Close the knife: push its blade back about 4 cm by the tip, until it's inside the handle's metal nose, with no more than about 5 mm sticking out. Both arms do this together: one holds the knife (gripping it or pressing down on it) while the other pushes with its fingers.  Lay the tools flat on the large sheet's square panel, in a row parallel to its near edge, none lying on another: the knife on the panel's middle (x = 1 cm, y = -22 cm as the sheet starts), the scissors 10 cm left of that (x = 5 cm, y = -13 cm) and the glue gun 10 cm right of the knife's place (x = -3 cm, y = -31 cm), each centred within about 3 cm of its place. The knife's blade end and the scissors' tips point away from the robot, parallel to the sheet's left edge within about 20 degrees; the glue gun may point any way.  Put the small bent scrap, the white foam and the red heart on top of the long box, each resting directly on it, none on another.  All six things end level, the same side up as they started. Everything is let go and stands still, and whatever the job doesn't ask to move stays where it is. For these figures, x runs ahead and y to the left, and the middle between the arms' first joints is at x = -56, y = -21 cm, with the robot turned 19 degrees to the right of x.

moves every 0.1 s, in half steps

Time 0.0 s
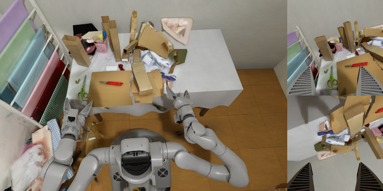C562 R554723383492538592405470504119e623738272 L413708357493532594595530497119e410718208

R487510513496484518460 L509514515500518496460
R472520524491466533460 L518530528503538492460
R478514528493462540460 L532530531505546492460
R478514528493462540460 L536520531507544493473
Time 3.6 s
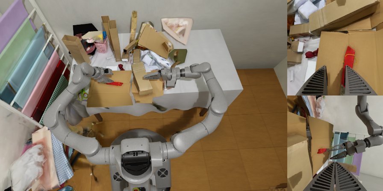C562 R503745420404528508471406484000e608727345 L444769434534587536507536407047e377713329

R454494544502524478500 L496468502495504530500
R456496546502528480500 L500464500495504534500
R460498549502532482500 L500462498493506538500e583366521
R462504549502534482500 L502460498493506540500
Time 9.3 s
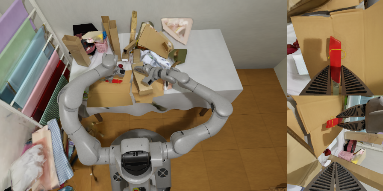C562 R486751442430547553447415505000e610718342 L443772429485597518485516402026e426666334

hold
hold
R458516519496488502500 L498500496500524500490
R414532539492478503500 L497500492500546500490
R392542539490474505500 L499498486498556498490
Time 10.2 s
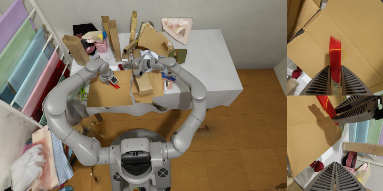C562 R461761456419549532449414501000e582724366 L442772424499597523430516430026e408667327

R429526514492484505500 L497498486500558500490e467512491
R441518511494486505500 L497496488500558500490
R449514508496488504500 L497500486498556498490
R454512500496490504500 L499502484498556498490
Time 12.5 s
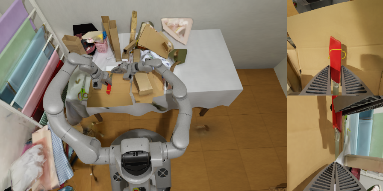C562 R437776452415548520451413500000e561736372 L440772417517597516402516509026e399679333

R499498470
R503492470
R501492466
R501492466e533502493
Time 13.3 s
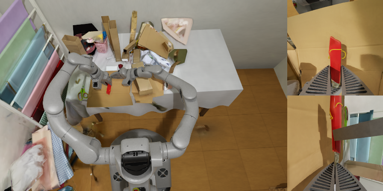C562 R437775440415548521451413500000e574736370 L440772417517597516402515509026e399679333

R500498482
R501498486
R499496488
R499496490
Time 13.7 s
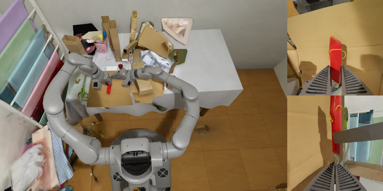C562 R437775439415548522451413501000e575736369 L440772416517597515402516509026e399679333

R497496490
R497496490
R497496490
R497496490
R497496490
R497496490
R499490506
R500486522
R505470531 L498520502500488500490
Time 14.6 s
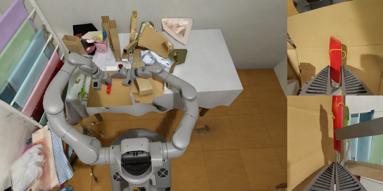C562 R438775442415548521450413500000e573736370 L439773417516597516401515507026e399679333

R505454531 L500540500500478500490
R510444527 L504536498500482500490
R510440521e481492506 L504526498500490498490
R509448515e486496505 L504518498
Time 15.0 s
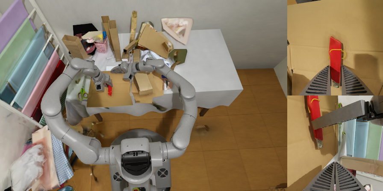C562 R440765447415548521451413499000e570734371 L439779418514597518401515497026e396679331

R507474509 L502512496
R502486502 L502506496
R498486500 L502504496
R498488500 L502504496
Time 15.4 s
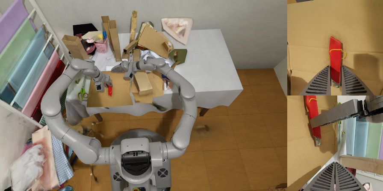C562 R441764448415549521450413500000e569734371 L439780418514597518401515496026e396680331

R498488500 L502502498
R496488500 L502502498
R496488498
R498492500 L502502496
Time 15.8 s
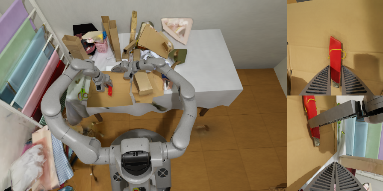C562 R440764447415548521451413500000e569733371 L440780418515597518401516496026e396680331

R500494500
R500496502
R500496500
hold
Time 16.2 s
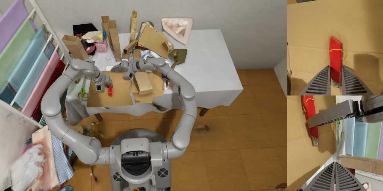C562 R440763447415548521451413500000e569733371 L440780417515597518401516496026e396680331

hold
hold
hold
R505498506481512506540 L500500500500500500520
R511496513463526511540 L500498500500500500520
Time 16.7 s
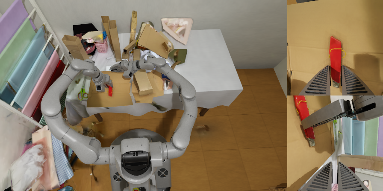C562 R441761448414547521454412511024e570733371 L440780417515597518401516496035e395680331

R515506513453532510540 L488474501502500502515
R511510507451532512531 L474448500
R510512505451532512520 L436456501507498509507
R508514503451532510507e515524493 L405474502511496513507
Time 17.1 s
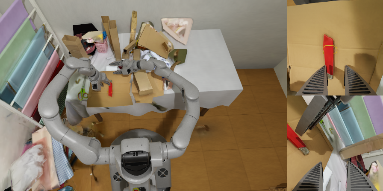C562 R442760449415547525470419550064e575735369 L431774417511597521401512496047e393679327

R508514505453534510500e510522495 L384490498513494513500e438528451
R508528503453534508500 L374496497515494513500e430540446
R509522507457536506500 L370508493513494511500
R507512509461538507500 L372504493513494511500
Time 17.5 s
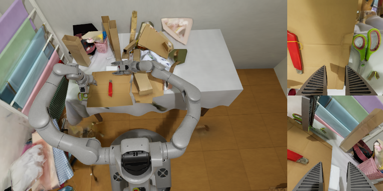C562 R443762450419550530491439579065e576736369 L405774417499595531400502493049e382685317

R509510511463542505500 L390506495513496509500
R509508513464544503500 L404514496511496507500
R507508513468544503500e463508511 L430528496506498504500
R507510515470544503500e453518514 L452540496
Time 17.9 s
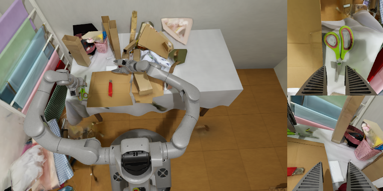C562 R445760453426554541518457589065e572735370 L388777417494593537400497491049e375691310

R509534509470542503500 L472534496
R509530513474542502500 L482526496
R509524515476542502500 L492512499
R507524513478540502500 L496504500
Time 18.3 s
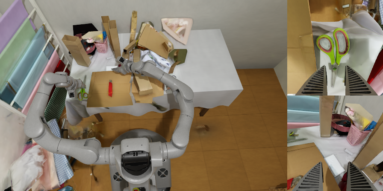C562 R447762456440561552550478584065e559738373 L384782416494593537400497491049e373694309

R505526512482538502500
R505526512484538503500
R505524512486536503500
R505522512486536503500e464498499
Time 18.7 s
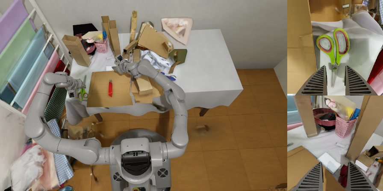C562 R449765459454566559572488569065e547741373 L384782416494593537400497491049e374694309

R505518514488536505500e476490500 Le506482499
R512498527494540505500 Le508480497
R510504525494538505500 L501480510
R508510523494534503500
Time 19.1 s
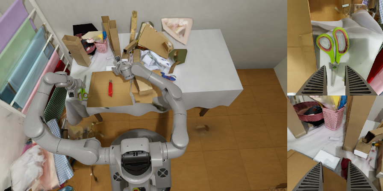C562 R449770460467570563587496550065e544736373 L384781417494593537400497491049e374692309

R524486544501532506500 L500506498
R523490542504526504500e504454500 L500506498
R521518532500516502500e504476500
R514516529502508502500 Le510480499
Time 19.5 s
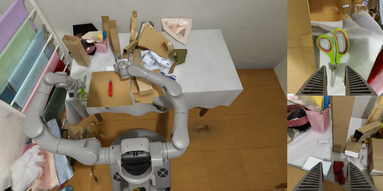C562 R453771467475569568593498536065e546728374 L384783416494593536400497491049e374692309

R510520519 Le510478499
R511522515 L501484508
R509520511e508488501
R509514507e506484501 L498508496
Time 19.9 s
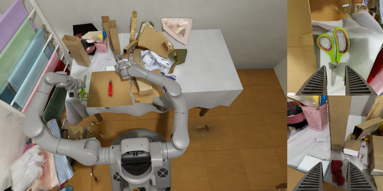C562 R454775469476570568593498535065e547728374 L384782417494593537400497491049e375690309

R503490508 L498504496
R502498502
R502504502
R502504502
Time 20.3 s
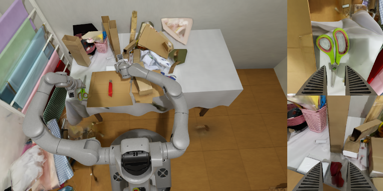C562 R454774470476569568594498535065e547726374 L384782416494593537400497491049e376689309

hold
hold
hold
R500500502500500500477 L500502500
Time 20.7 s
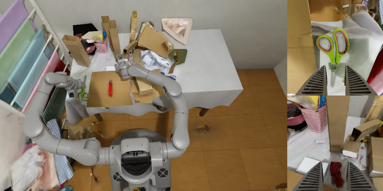C562 R454774470476569568594498535057e547726374 L384782416494593537400497491049e376689309

R500500504500500500477 L500504500
R498500506500500500493 L500506500
R498500506e498472498 L500506500
R498502506e500466498 L500506498e506488501
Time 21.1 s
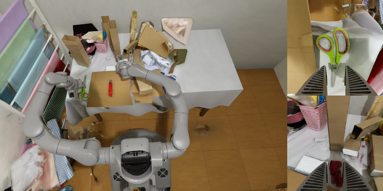C562 R454776470476570567594498535041e547725373 L384783416494593536400497491049e376689309

R495484510 L500506498e508486499
R495490508 L501492506
R496502506 L502498504
R498504504
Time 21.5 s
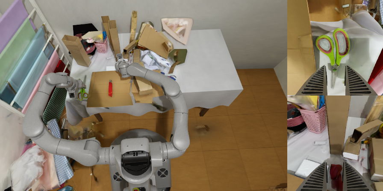C562 R453775472476569568594499535041e546722373 L384783416494593537400497491049e377688309

R500508500e500478498 L500504500
R500510500e502476498 L500504498
R494490503 L500506498e508488499
R494498501 L500506498e508484501
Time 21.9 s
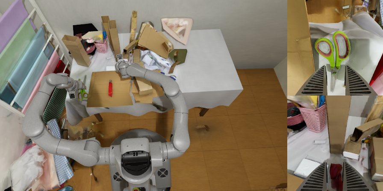C562 R453776472476569568594498535041e546719373 L384785416494593536400497491049e377687309

R498504502 L501490506
R500506502 L502496504
R500510500e500484498
R500510500e500482498 L500504500
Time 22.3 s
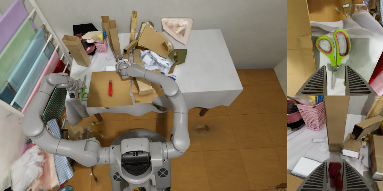C562 R454779472476570568594498535041e546719373 L384784416494593537400497491049e378686309

R494494501 L500504500
R494500499 L500506498
R498506500 L500506498
R500508500 L500506498e508488501
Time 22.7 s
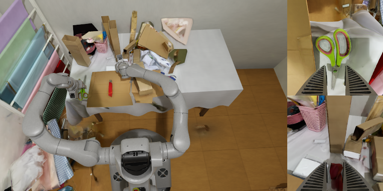C562 R453778473476569568594498535041e546717373 L384786416494593536400497491049e378686309

R500510500e498490498 L500506498e508488501
R500512500e498486498 L499492506
R494498499 L500498502
R494500498 L500502500
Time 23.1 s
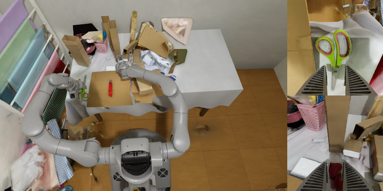C562 R453780473476569568594498535041e546716372 L384785416494593537400497491049e378684309

R496506498 L498504500
R498508498 L498506500
R500510498 L500504500
R500510498 L502506500
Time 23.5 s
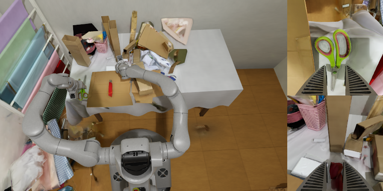C562 R453780473476569568594498535041e546716372 L384786416494593537400497491049e378685309

R500512498e498492498 L500508498
R500512498e498488498 L500508498
R494498498 L500508500e506492501
R496498498 L500508500e506492502
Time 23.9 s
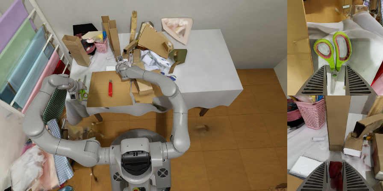C562 R453782473476569568594498535041e546715372 L384788416494593536400497491049e378685309

R498504498 L502498504
R498504498 L502502502
R498506500 L500506500
R500506498 L500506498
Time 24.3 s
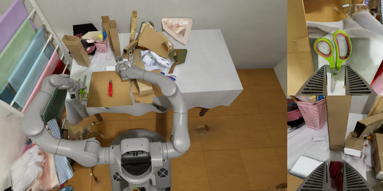C562 R453782473476569568594498535041e546715372 L384788416494593537400497491049e379684309

R500506498 L502508498
R500506500 L502508500
R502504500e496488498 L500508500
R500506500e496488498 L500508498
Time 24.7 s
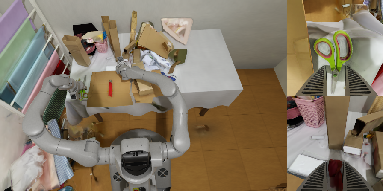C562 R453783473476569568594498535041e546714372 L384788417494593537400497491049e379684309

R500500500 L500500500
R500500500
hold
hold
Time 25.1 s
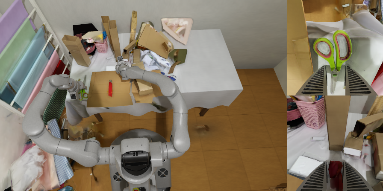C562 R453783473476569568594498535041e546714372 L384788417494593537400497491049e379684309

hold
hold
R502502500500500500460 L500502498500500500460
R502502500500500500460 L500502498500500500460
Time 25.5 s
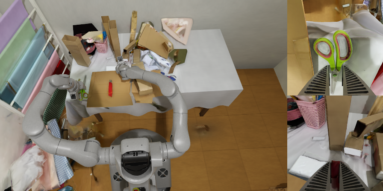C562 R453783473476569568594498535016e546713372 L384788417494593537400497491034e379684309

R500500500500500500480 L500500500500500500476
R500500500500500500489 L500500500500500500476
R500500500500500500489 L500500500500500500476
R500500500500500500489
R500488500
R500474500 L498498500
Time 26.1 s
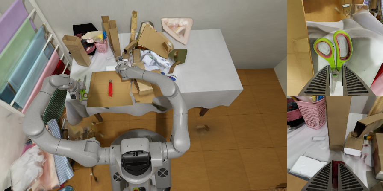C562 R453782473476569568594498535012e546713372 L384788417494593537400497491034e379684309

R500454500 L498484500
R498438500 L498472500
R500432502 L500450502
R500432500 L500436502
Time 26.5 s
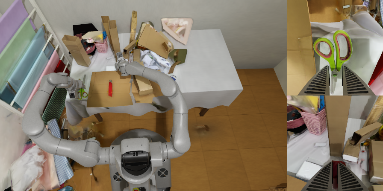C562 R453771473476569568594498535011e545708371 L384783416495593536400498491034e380682309

R500456500 L498456504
R500482500 L498482504
L500492502
L500494502
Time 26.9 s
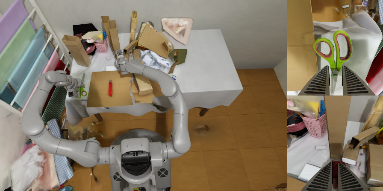C562 R453767473476569568594498535010e545706370 L384779416494593536400497491034e381680309

L498494502
L500496502
hold
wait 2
R537488493498500504490 L534486497500502500490
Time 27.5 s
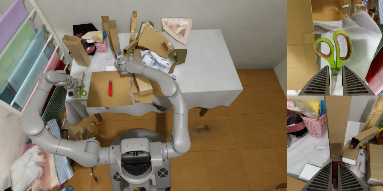C562 R454767472476569568594498535010e547706370 L385778416494593537400497491034e382680308

R573476486497500510491 L569474492500504500490
R603470489497502516490 L591478490500508500490
R617478490494502518491 L599488490500508500490
R617490494497502516491e631522473 L589506491500506502490
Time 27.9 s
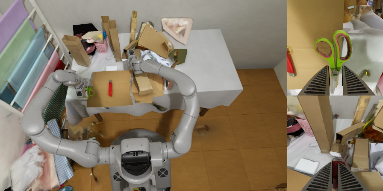C562 R473763468469569565593509536010e569703367 L403775414496593536400498496034e384676308

R607496493497502516491e615536470 L575518492500506502490e498506506
R581520491495502510490 L553528492e489518507
R559530493 L537542491
R533532495 L523534494
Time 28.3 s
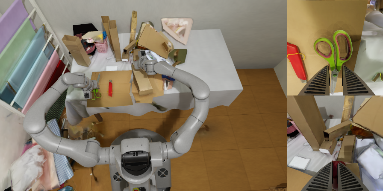C562 R487764467465568565593514535010e584707363 L413779413496593537400497498034e384677310

R522532500 L514526497
R512524501 L506518499
R506520501 L500514498
R504514500 L498508500
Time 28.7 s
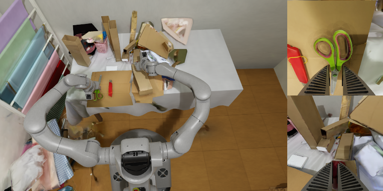C562 R488767466465568565593515535010e586709362 L415782413497593537400497498034e384677310

R504512500 L498506500
R504510502 L498506500
R502510502 L498504500
R502510502 L498504500
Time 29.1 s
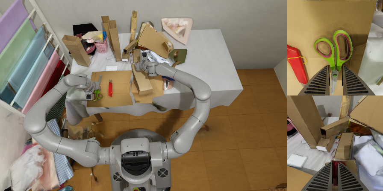C562 R489767466465568564593515535010e586709362 L415782413497593537400497498034e384677310

R502508502e504512500
R502504500e504510500
R502502500
hold
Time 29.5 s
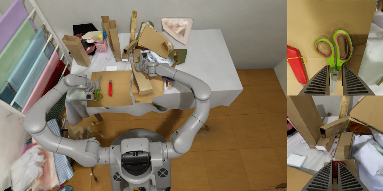C562 R489768466465568564593515534010e586710362 L415782413497593536400497498034e384677310

hold
R500498500500500502539 L500500500500500500520
R500498500500500502539 L500500500500500500520
R500500500500500500528 L500500500500500500517
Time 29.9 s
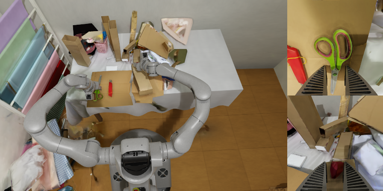C562 R489768467465568564593515534045e586710362 L415782413497593536400497498050e384677310

R498500500500498500505
hold
hold
hold
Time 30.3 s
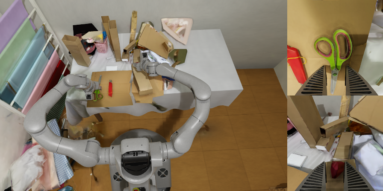C562 R489768466465568564593515535047e587710362 L415782413497593536400497498051e384677311

R511476489500496500500 L503476508
R522452476500492498500 L507450517
R545456472499480492516 L520454546504500500540
R562474473497470488516 L528470571506502501540e536490549
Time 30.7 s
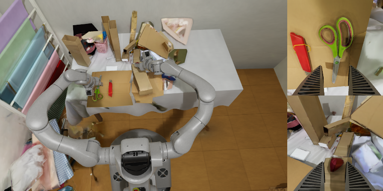C562 R494763462460570559588512545058e591708359 L417774420497592539400497498078e389674314

R584494481497466484508 L539490590504502500540e544500574
R590508480496464482500e523512486 L542506598502500500528
R584514479495468484500e517516493 L544514600502500502516
R576524478493470485500 L545510604504500502505
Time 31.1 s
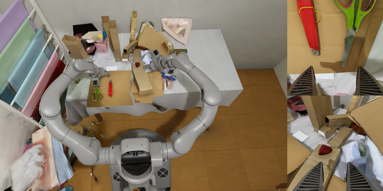C562 R511764458456576547575502566062e595708356 L425773440497591542400498497112e400675330

R568520480493472487500 L545510606e569532588
R560510481495474488500 L547512604504502500500e573544586
R562508483497472488500 L535536581
R564506483497470488500 L536536569
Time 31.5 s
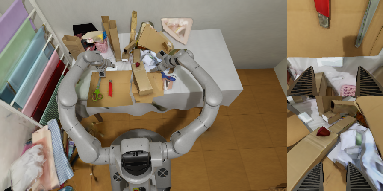C562 R525768454455582535559498581062e596708354 L432775461497589545400498497113e414682345

R568502484497468486500 L530540549
R572502482497464484500 L525546532500502502500e531538535
R570508484499466486500e506510499 L518536520e512528519
R567516486499470488500e508518499 L511528513
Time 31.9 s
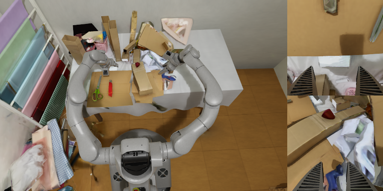C562 R540770451458588523537493593062e598708353 L435782467496589545400497498113e421688352

R555538485497482494500 L507514507
R545544488498492498500 L508504501
R531536491 L506496501
R519528492 L506496501
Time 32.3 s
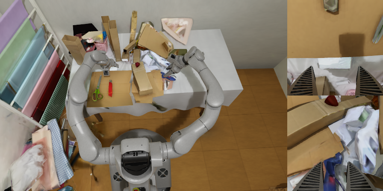C562 R547776449458589520531494595062e601712351 L436784468496589545400496498113e422689353

R508516497 L506496501
R504510498 L506496501
R504506500 L504496500
R504504500 L502498500
R504504500
